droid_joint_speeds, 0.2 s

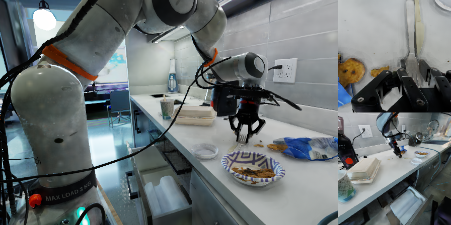R joints -5 39 1 -85 -12 97 -19, 575 -89 16, -47 -16 -87, -33 94 0, 26. Camera -13 -449 290, 55 80 -24, 82 -58 -4

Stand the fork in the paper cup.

[0.00, -0.02, 0.00, 0.03, 0.00, -0.05, 0.00, 1.00]
